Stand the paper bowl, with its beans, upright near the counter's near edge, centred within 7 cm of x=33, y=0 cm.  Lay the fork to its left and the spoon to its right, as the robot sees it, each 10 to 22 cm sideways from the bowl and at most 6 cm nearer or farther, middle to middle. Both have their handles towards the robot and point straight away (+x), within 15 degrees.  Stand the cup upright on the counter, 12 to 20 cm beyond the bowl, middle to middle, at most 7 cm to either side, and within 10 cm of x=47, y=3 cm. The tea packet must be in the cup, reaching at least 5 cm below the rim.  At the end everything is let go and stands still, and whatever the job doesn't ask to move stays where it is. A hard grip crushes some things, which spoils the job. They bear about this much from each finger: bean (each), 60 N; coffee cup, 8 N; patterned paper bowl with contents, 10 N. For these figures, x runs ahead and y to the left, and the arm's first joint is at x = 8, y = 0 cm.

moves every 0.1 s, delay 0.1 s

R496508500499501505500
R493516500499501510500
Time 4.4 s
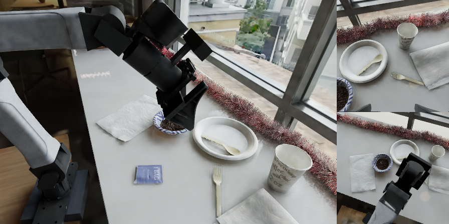C536 R517580350573568510514500401074

R482537500497503523500
R471560500495505537500
R460582500494506550500
R450591498493507557500
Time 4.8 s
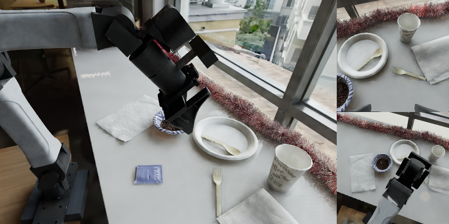C536 R516587351562578509513501401074

R447580496494507553500
R449565496495506547500
R459544498496505535500
R466531499497504527500
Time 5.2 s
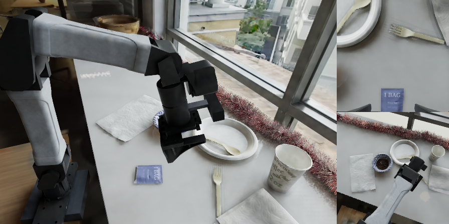C536 R506610351521598502507501400074

R474519499498503519500
R480511500499502514500
R483508500499501511500
R485508500499501510500
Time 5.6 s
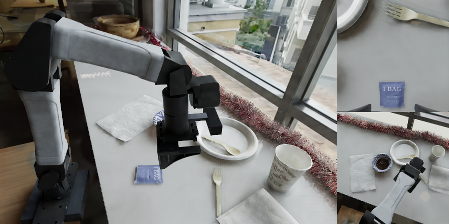C536 R502615350509600501505500400074

R486508500499501509500
R487508500499501509500
R488507500500501508500
R491505501500500505500
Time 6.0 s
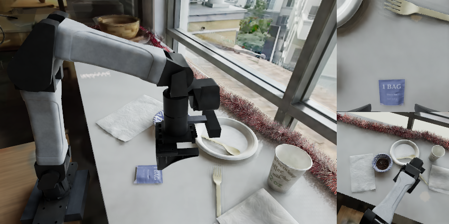C536 R500616350504600500504500400074

R494502501
R497501501
R498501501
R498501501
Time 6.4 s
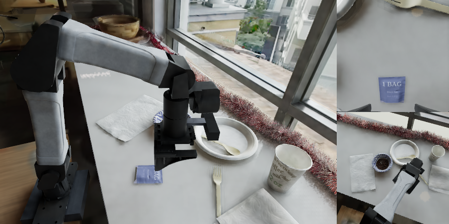C536 R499616350501600500504500400074

R499501500
R499501500
hold
hold
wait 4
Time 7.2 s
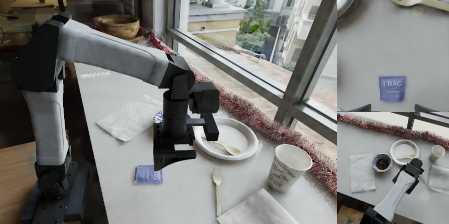C536 R498617351501600500504500400074

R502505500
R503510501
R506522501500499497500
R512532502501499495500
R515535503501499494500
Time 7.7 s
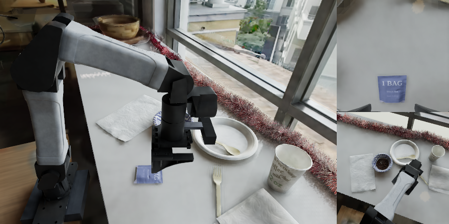C536 R496620350498600500504500400074

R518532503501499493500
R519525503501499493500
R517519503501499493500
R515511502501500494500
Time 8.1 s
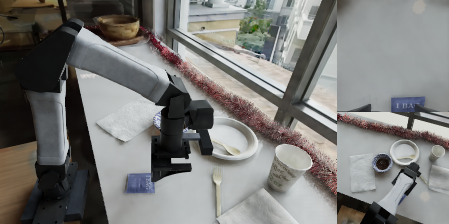C536 R497629351500600500504500400074

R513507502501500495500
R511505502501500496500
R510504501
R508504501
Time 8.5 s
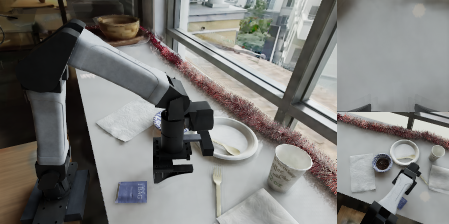C536 R498630351503600501504501400074

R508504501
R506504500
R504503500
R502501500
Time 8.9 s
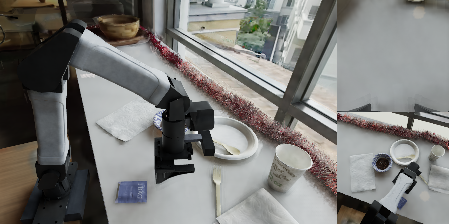C536 R500631351504600501504501400074

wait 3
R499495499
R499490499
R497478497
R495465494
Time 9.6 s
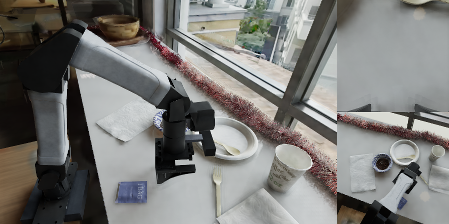C536 R500631351505600501504501400074

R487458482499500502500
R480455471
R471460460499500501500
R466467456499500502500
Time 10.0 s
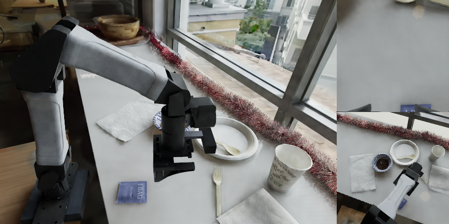C536 R498624347503600501503501400074

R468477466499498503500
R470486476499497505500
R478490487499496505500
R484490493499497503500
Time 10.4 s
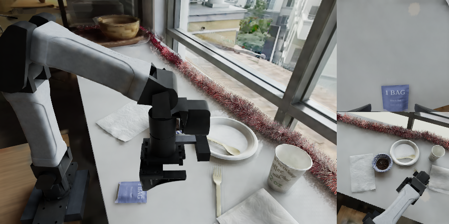C536 R492619337502600501502501400074

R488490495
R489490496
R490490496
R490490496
